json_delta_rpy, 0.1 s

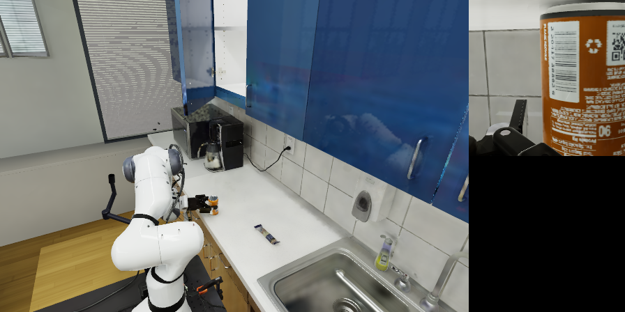R 396 541 66, 98 -14 -16, 15 99 1, 85. Camera -70 -620 941, 41 81 -42, 89 -45 0

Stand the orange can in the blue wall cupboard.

{}
